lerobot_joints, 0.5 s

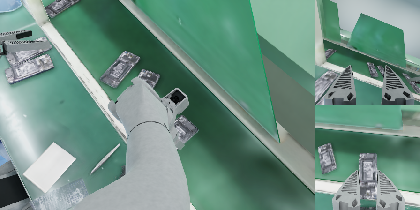R joints 57 -52 -134 -116 139 -16 -46, 515 -176 59, 34 4 -94, 11 -99 0, 71. L joints 124 -14 -14 -167 -25 30 -8, 342 271 202, 92 0 -39, 14 -93 33, 119. Camera 262 -451 834, 31 43 -85, 81 -59 0
{"right_j1.pos": 56.9, "right_j2.pos": -51.7, "right_j3.pos": -134.0, "right_j4.pos": -115.9, "right_j5.pos": 139.3, "right_j6.pos": -16.1, "right_j7.pos": -46.3, "right_grip.pos": 59, "left_j1.pos": 123.6, "left_j2.pos": -14.3, "left_j3.pos": -14.0, "left_j4.pos": -167.5, "left_j5.pos": -25.1, "left_j6.pos": 30.1, "left_j7.pos": -8.1, "left_grip.pos": 99}

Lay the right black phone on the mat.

{"right_j1.pos": 58.0, "right_j2.pos": -48.7, "right_j3.pos": -134.6, "right_j4.pos": -122.6, "right_j5.pos": 130.0, "right_j6.pos": -21.3, "right_j7.pos": -41.1, "right_grip.pos": 30, "left_j1.pos": 123.6, "left_j2.pos": -14.3, "left_j3.pos": -14.0, "left_j4.pos": -167.5, "left_j5.pos": -25.1, "left_j6.pos": 30.1, "left_j7.pos": -8.1, "left_grip.pos": 99}
